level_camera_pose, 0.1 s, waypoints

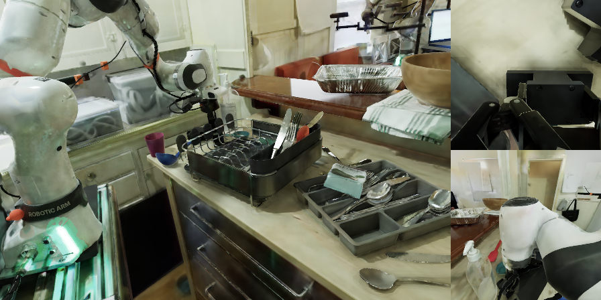R -86 447 1095, 9 100 1, -6 0 100, 55. Camera 484, -4 43 90, 99 10 0
R479612524509600501494500600055

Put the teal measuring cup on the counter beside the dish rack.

R478612524509600501492499600015
